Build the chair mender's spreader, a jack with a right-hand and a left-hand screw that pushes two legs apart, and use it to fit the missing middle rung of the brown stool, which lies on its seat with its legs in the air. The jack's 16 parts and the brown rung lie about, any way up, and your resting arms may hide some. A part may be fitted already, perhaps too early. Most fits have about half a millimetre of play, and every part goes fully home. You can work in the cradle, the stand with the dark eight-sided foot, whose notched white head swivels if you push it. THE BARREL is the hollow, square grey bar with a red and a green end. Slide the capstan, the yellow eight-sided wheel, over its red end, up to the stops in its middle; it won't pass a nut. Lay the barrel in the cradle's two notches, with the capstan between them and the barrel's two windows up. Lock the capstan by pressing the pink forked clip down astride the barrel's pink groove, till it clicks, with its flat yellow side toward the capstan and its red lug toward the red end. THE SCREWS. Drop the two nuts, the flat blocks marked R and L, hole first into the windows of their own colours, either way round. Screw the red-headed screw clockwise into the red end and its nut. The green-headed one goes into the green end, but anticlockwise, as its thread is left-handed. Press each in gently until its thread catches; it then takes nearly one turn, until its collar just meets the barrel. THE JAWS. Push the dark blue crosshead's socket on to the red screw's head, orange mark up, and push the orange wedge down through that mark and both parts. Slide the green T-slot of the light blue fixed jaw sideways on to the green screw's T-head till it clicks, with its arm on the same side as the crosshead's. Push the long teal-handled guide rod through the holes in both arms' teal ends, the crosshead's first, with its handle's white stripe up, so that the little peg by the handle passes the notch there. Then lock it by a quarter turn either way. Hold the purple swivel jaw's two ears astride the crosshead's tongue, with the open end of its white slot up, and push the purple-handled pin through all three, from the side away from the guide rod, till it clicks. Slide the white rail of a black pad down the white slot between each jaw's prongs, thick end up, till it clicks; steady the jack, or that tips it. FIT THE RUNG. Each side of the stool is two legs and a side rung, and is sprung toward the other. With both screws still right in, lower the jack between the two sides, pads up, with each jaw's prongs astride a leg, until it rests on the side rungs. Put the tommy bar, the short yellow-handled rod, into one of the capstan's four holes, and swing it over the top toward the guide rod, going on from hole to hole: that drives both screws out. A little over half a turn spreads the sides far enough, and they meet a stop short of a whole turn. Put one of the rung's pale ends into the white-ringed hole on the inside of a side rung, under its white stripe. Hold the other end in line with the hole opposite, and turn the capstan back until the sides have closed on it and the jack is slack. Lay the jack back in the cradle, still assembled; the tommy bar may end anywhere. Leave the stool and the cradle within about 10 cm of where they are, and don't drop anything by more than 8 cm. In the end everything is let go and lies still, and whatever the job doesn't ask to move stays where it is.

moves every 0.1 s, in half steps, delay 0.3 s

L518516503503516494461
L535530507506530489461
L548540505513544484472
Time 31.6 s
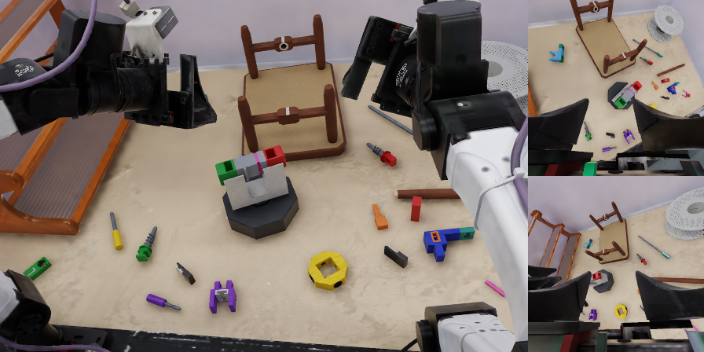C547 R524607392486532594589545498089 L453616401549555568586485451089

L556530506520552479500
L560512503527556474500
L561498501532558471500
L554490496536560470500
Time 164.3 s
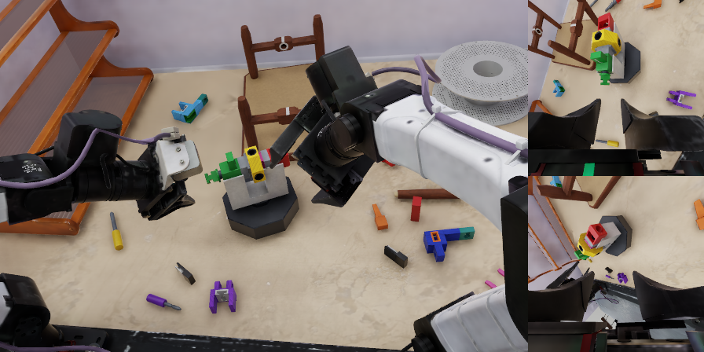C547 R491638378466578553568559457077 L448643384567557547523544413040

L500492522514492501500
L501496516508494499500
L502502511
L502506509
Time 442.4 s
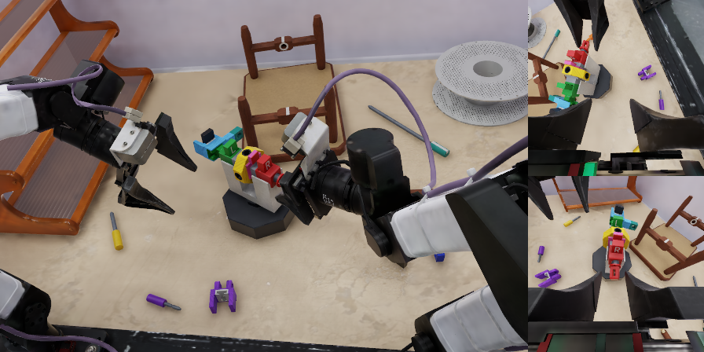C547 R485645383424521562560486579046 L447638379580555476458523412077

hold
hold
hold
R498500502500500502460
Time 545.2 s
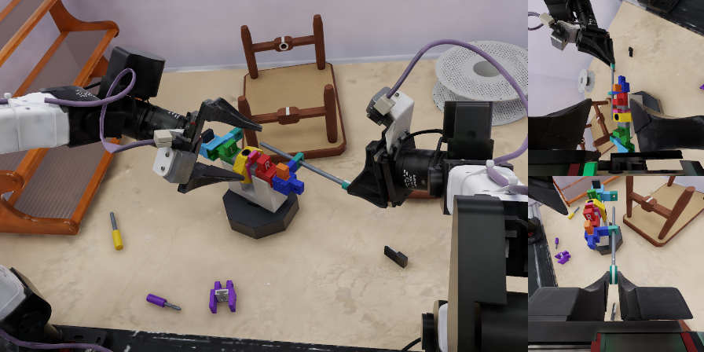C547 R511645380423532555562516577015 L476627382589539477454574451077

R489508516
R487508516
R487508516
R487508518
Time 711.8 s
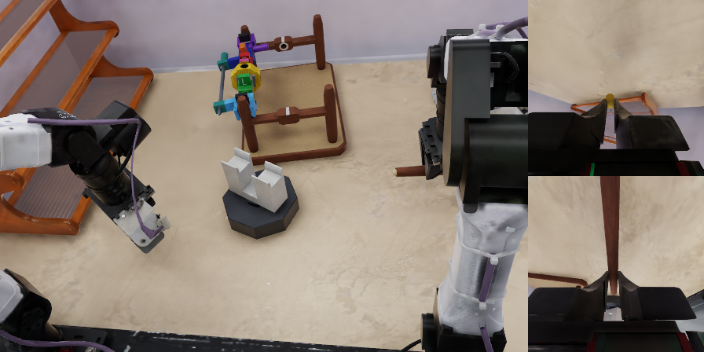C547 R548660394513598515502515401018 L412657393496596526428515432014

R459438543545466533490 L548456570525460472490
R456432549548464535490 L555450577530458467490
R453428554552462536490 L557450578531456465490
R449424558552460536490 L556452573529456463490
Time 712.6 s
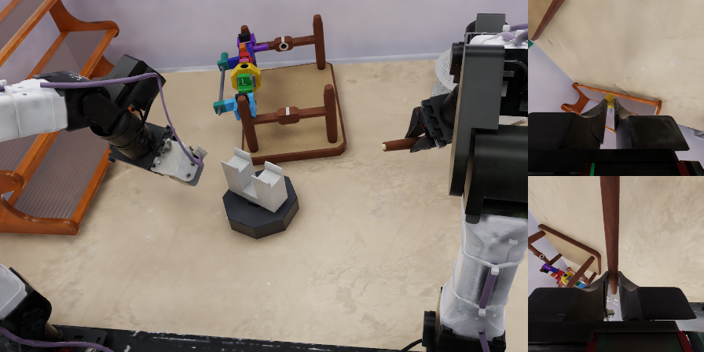C547 R541651403483589542518545413018 L424645410505589545460543419014

R451418580556458537490 L560450572529458454490
R449416578556458537490 L560450572529458452490
R449412578558458537490 L560448570527460450490
R447412578560456537490 L562448570527460450490
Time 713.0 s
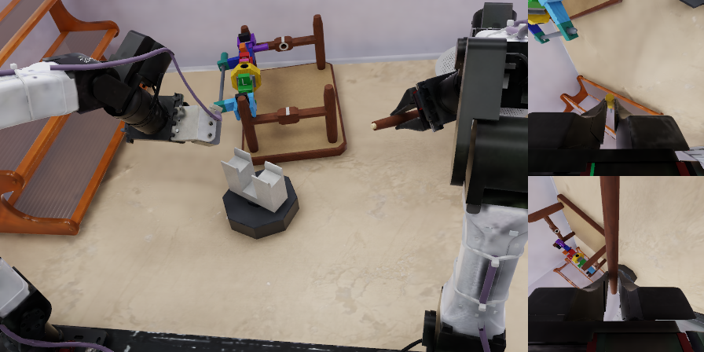C547 R536644412463576554522564426018 L430638419509583555483556419014

R447412578560456537490 L562448570528462448490
R445410577560456539490 L563448568528462446490
R442410575560454539490 L563448568526464446490
R438408572558452539490 L563446566527464444490
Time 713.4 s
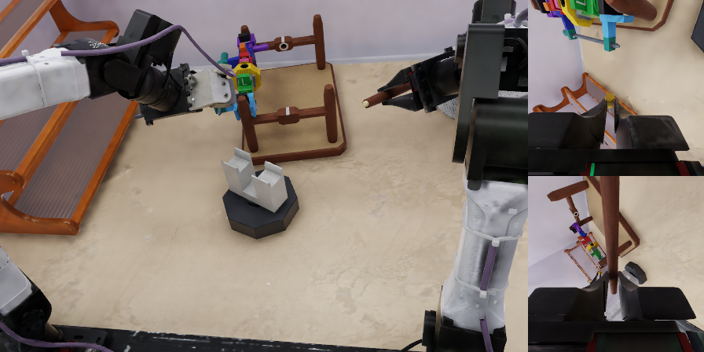C547 R532638423446558561521579443018 L437633427514575564508564423014

R440412572558452539490 L565444567527466442490
R443414569558452539490 L563444565527466440490
R443424567558452537490 L563444565525468440490
R446432563557450535490 L565442565526468438490
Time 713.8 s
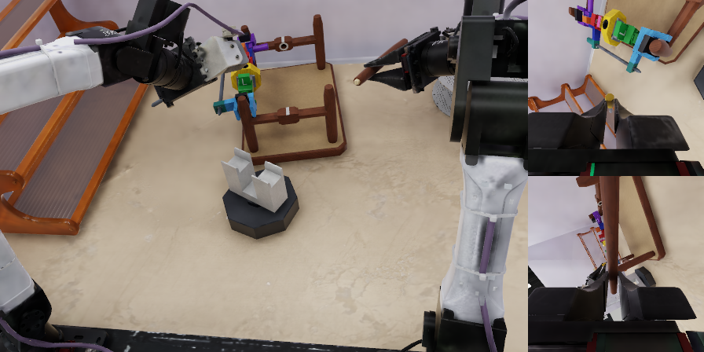C547 R527633437430536562515592463018 L444628434517567572533565432014

R457438535546460525490 L565442565526470438490
R469442500534468514490 L564442563526470436490
R480444474523476506490 L562442560526472436490
R487440471520482502490 L563442558526472436490
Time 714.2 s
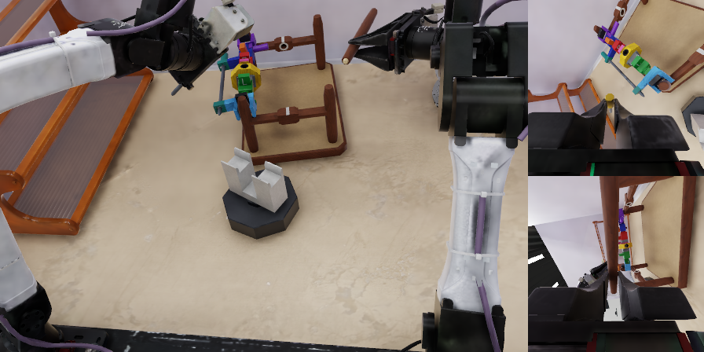C547 R521630452418511556502599485018 L451623442520557580556560443014

R488452475516484499490 L563440556524474433490
R490458478514486499490 L561442554524476433490
R491462482513488498490 L547450543522482447490
R492466486511492498490 L541454540522484449490
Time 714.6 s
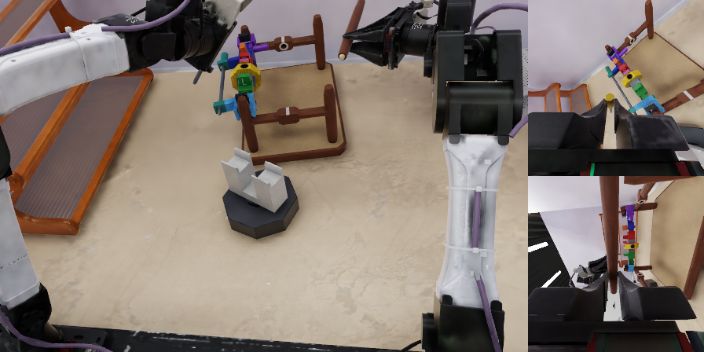C547 R519628453414503551498600491018 L458619448522547586575548455014

R496474491509496498490 L540456538521486453490
R497480495 L540456536521486453490
R496482497 L537458531519488461490
R498486500 L533462529517490462490
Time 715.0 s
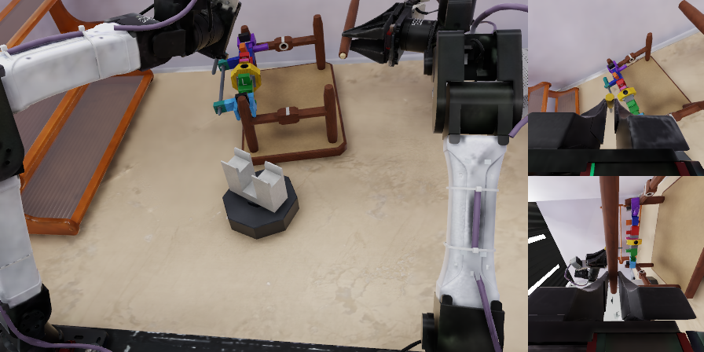C547 R518626451412501547498600495018 L463616453523538590586535463014

R498494502 L532464526517490464490
L529468528517490462490
R499508504 L529472528517490462490
R502510502 L530472526517492462490
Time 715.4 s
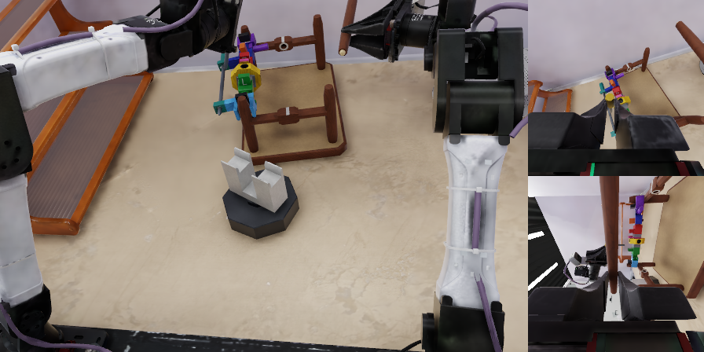C547 R518623450411500546499600497018 L467615455523533592592524468014

R502510502 L525472521516494470490
R502508502 L521472518515494476490
R502508502 L516474513513496482490
R502508502 L514478513513496484490
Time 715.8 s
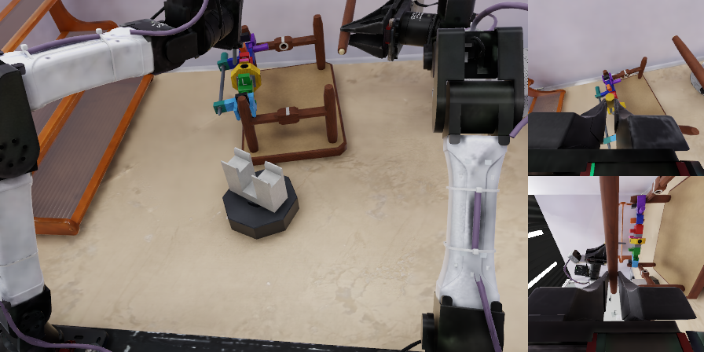C547 R518622450411500546499600498018 L469614458523528593595515472014

R502508502 L514478511513498486490
R502508502 L514480511513498486490
R502506502 L513484508510498488490
R502506502 L509488508508498491490
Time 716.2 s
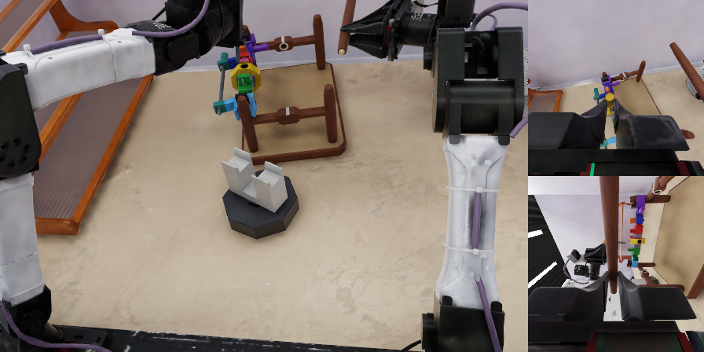C547 R518622450411500546499600498018 L469613458523526594596512473014

R502506502 L505492505505498495490
R502506502 L502496502
R502506502
R502506502
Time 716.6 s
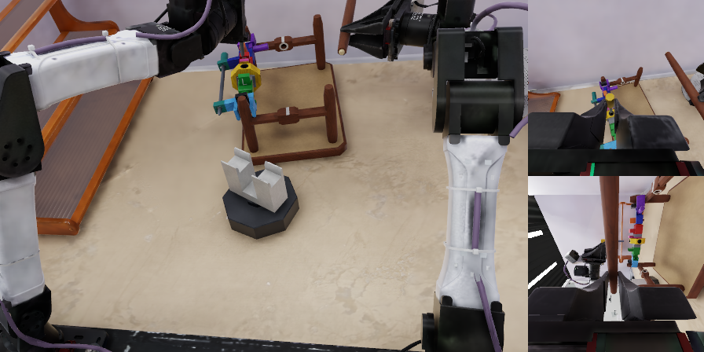C547 R518622450411500546499600498018 L471611459523521595596509475014

R502506502
R500506502
R500504500
R500504500
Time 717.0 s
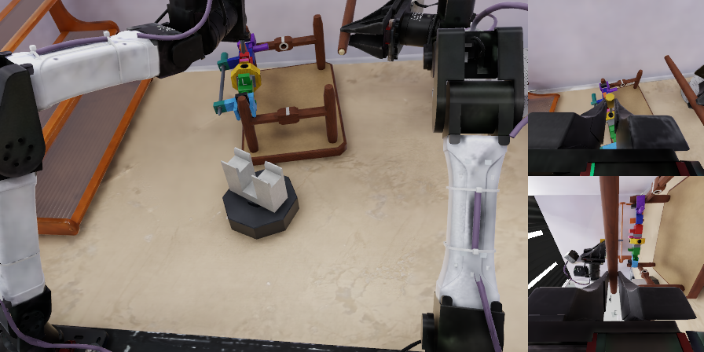C547 R518622450411500546499600498018 L471611460523519596597508475014

R500504500 L498504500
R500506500
R500504500
R500504500 L498504500
R500504500
R500504500
R500504500
R500504500
R500504500
R500504500
R500504500
R500504500
R500504500
R500504500
R500504500 L498504500
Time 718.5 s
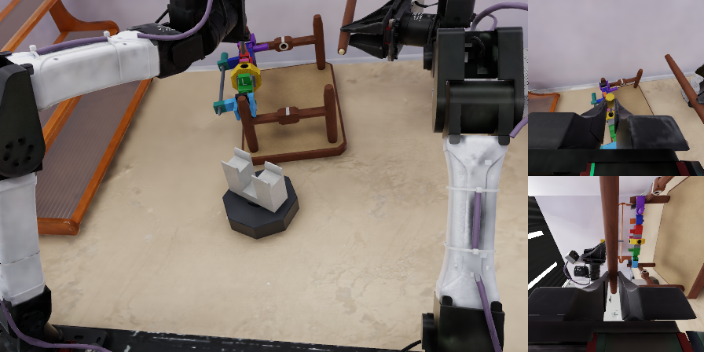C547 R518622451411500546499600498018 L471611460523520595597508475014

L496510501
L492516501502498498490
L492516501
L494512501505498495490
L498500502507498493490
L497496504510498492490
L497494504508498491490
L497496504508498491490
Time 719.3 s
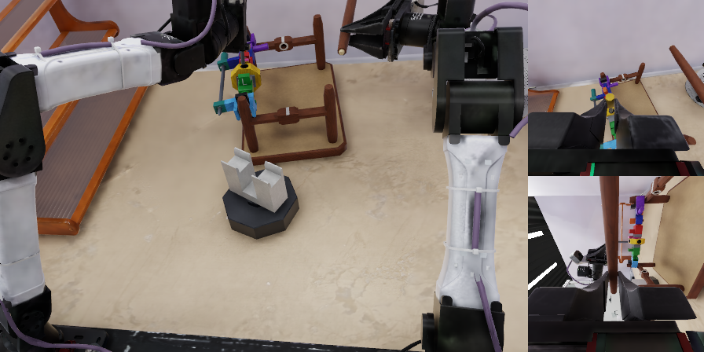C547 R518623451411500546499600498018 L471616459522522595596510475014

L495496503507498493490
L495500503507498493490
L495504503505498495490
L493508503505498495490
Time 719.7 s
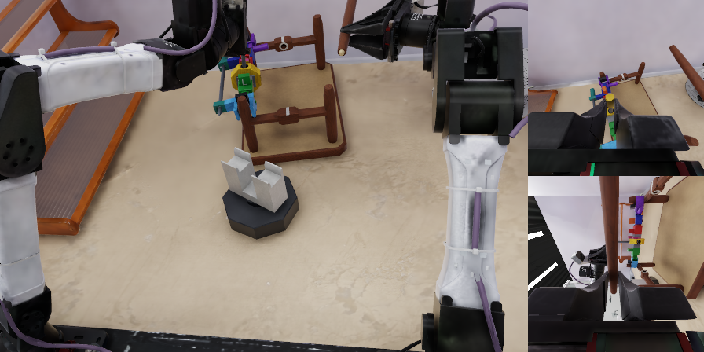C547 R518623451411500546499600497018 L471618459523521595597509475014

L496506501
L496510501
L496514501
L496512501
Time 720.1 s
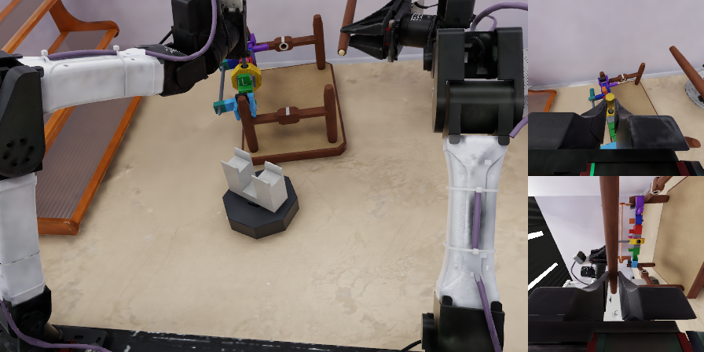C547 R518623451411500546499600497018 L470619459523519596597508476014

L496510501
L498508502
L498506502
L498506502
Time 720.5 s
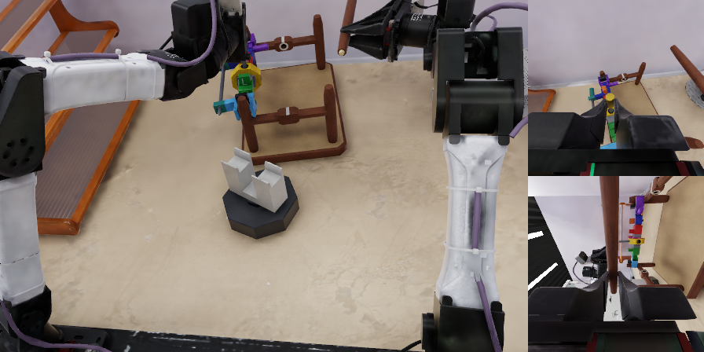C547 R518623451411500546499600497018 L470620459522518596597507476014

L498506502
L498506502
L498504502
L498502502
hold
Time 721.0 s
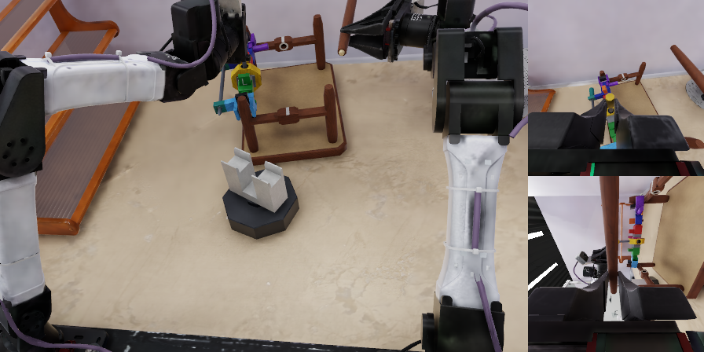C547 R518623451411500546499600497018 L470621459523517596597507476014

hold
L487500502501500484490
L474500499501500470490
L464498497502502456490
L458498494499502449490
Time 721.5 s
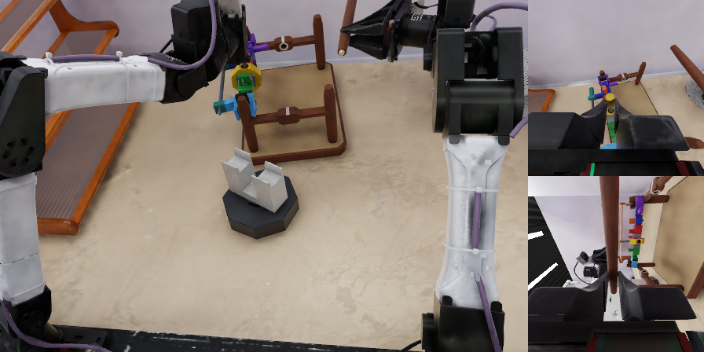C547 R518623451411500546499600497018 L470621459522517596597506476014

L456500496498504447490
L456504496498502447490
L456506496498502445490
L456510496498502445490
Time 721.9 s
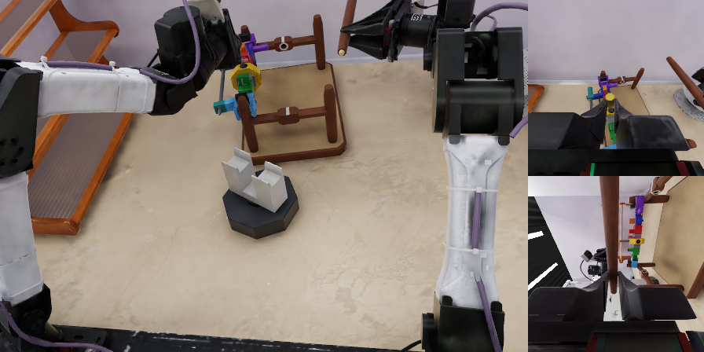C547 R518623451411500546499600497018 L466622459525510596596487476014

L458510496498502447490
L460512497498504447490
L464516497498504447490
L466516496500504447490
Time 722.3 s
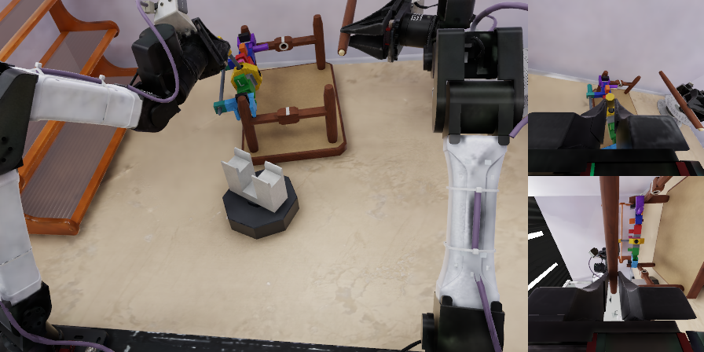C547 R518623451411500546499600497018 L459623459527502596589461476014

L470520499502502447490
L472524499502502445490
L474528499502502445490
L474530499500502445490
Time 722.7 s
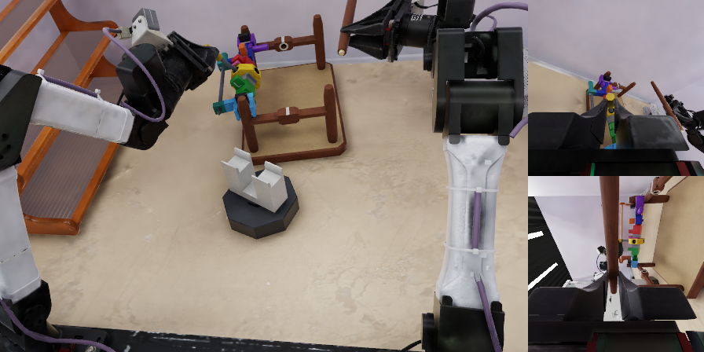C547 R518623451411500546499600497018 L453626458526495596576439476014

L475532502500502445490
L477534502500504445490
L482534501500504445490
L486532501501502449490
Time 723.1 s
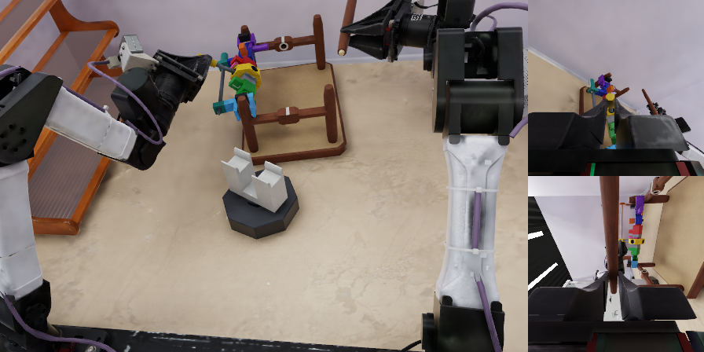C547 R518623451411500546499600497018 L449630458524487596557422476014

L490524500499502459490
L494514499499502473490
L498506500499502486490
L506494499498502502490
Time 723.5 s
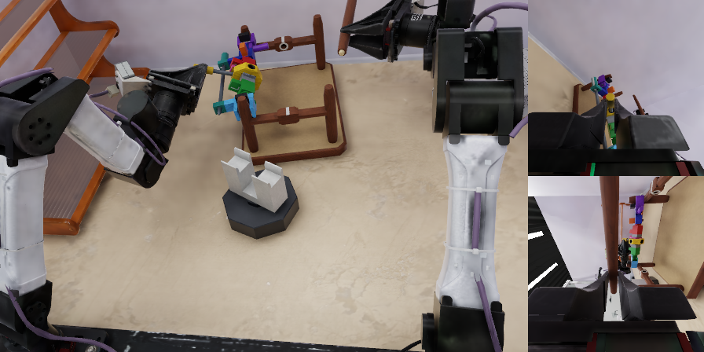C547 R518623451411500546499600497018 L446636458520481596536410474014

L513486498499502514490
L515478497500502524490
L519472497498502534490
L516474499499500530490
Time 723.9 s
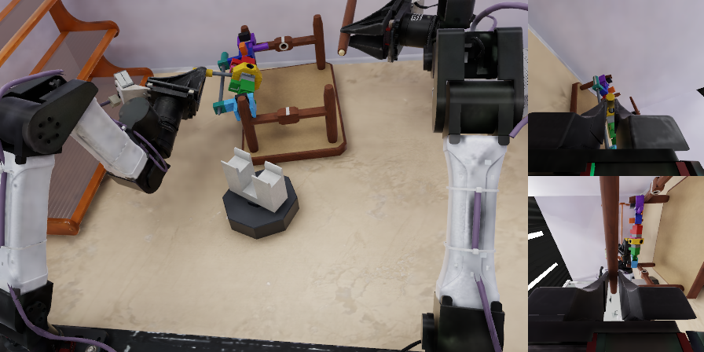C547 R518623451411500546499600497018 L445637458519480596529408475014

L513480498498500524490
L508484499499500516490
L508486499500500512490
L508486499500502512490
